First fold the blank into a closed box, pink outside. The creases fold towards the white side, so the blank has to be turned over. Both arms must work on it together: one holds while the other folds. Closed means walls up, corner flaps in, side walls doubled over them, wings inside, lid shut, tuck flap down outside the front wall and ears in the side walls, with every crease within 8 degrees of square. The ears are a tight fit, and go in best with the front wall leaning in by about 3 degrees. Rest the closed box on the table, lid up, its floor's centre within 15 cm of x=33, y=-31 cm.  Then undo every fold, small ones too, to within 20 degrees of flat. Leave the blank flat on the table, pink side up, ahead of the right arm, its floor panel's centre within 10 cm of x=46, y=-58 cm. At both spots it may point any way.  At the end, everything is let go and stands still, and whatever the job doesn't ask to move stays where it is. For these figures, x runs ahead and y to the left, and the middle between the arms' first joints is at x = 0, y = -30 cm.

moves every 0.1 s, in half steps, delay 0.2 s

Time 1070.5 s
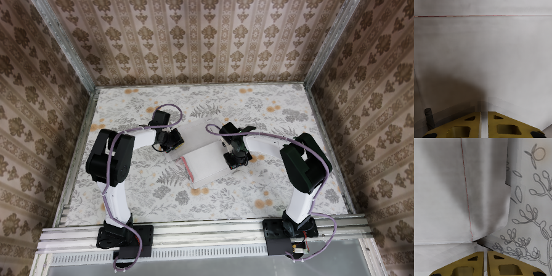C560 R533733349498600504591500542000 L472735379546584529576446536000

R506494505503496502500 L476564452476500515500
R505498506 L476564452476500515500
R502500507 L476564452476500515500
R501502508 L477564450476500515500
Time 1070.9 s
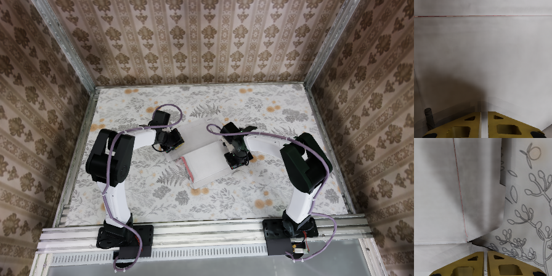C560 R533734349498600504591500542000 L472735379546584529576446536000

R501506508 L477564450476500515500
R501508506 L476564452476498515500
R502506504 L476564452476498515500
R504504505 L476564452476500515500
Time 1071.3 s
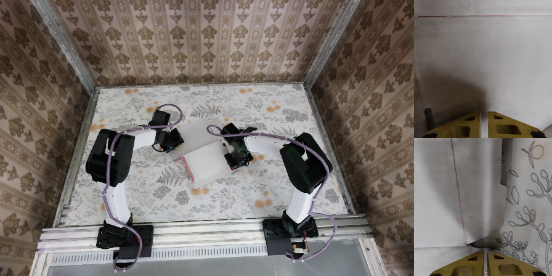C560 R533735349497600505591500542000 L472735379546584529576446536000

R504502505 L476564452476500515500
R505502504 L476564452476500515500
R505502504 L477564450476500515500
R503502502 L477564450476500515500
R502502504 L476564452476500515500
R502502504 L476564452476500515500
R503502502 L477564450476500515500
R503502502 L477564450476500515500
